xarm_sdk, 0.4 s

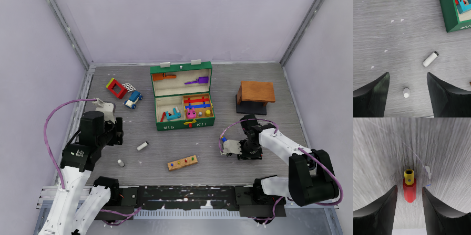R 176 -305 21, 2 -1 -100, 100 1 2, 35. L 207 274 212, 76 -7 -65, -9 -100 0, 52. Camera -159 17 955, 50 2 -87, 0 -100 -2
right.set_servo_cartesian([176.1, -305.5, 21.1, 178.8, 0.4, 90.6])
right.set_gripper_position(340)
left.set_servo_cartesian([207.0, 274.3, 211.8, -179.9, -49.8, -5.4])
left.set_gripper_position(509)

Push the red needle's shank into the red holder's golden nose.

right.set_servo_cartesian([176.0, -304.4, 18.5, 179.2, 0.6, 90.4])
right.set_gripper_position(346)
left.set_gripper_position(497)
